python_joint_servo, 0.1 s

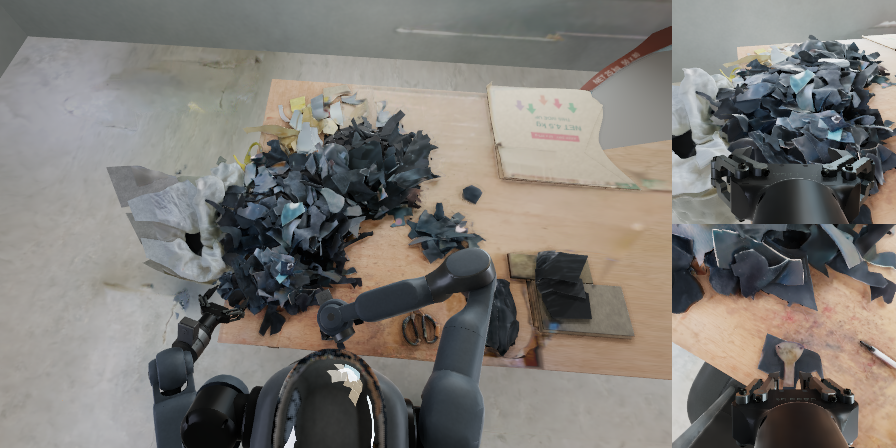R joints 19 71 -84 120 150 -12 72, 222 3 40, 0 0 -100, 50 -87 0, 28. L joints 109 -80 -73 -136 -15 34 44, 307 329 166, 80 -22 -56, -26 -96 -1, 103. Camera 67 3 1241, 42 2 -91, 7 -100 1
right.servo_j([0.333, 1.246, -1.469, 2.091, 2.623, -0.216, 1.262])
right.gripper.move(0.028)
left.servo_j([1.897, -1.402, -1.280, -2.374, -0.254, 0.587, 0.760])
left.gripper.move(0.103)

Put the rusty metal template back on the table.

right.servo_j([0.317, 1.237, -1.481, 2.087, 2.593, -0.210, 1.247])
